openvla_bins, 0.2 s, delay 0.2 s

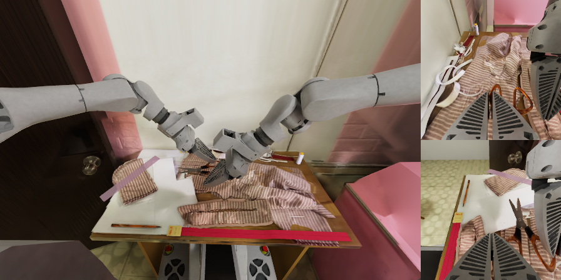R -11 147 575, -61 63 48, 4 -58 81, 1. L 8 75 656, 66 61 44, 4 56 -83, 6. Base. Camera 549, 0 -82 -58

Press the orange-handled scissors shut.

130 127 129 128 129 128 3 128 128 128 128 128 128 0 128 128 128
